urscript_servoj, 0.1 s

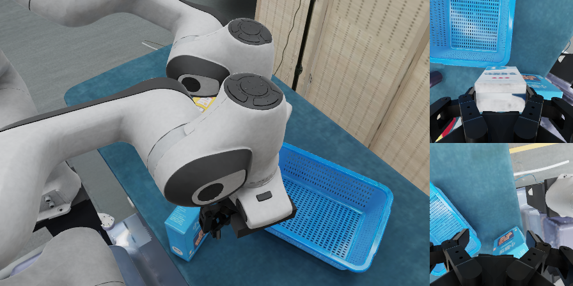R joints -4 -54 2 -159 1 105 54, 273 -259 331, 0 -1 -100, -98 21 -1, 85. L joints -2 -3 -40 -125 -3 123 -25, 384 -108 281, 0 -1 -100, -87 -49 1, 60. Camera 60 -496 947, 35 53 -77, 83 -55 0
servoj([-0.0670, -0.9460, 0.0271, -2.7804, 0.0211, 1.8373, 0.9460]) # right
rq_move(0) # right
servoj([-0.0360, -0.0594, -0.7030, -2.1861, -0.0559, 2.1404, -0.4368]) # left
rq_move(76) # left

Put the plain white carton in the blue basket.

servoj([-0.0375, 0.0527, -0.7100, -2.1043, 0.0403, 2.1421, -0.4718]) # left
rq_move(195) # left
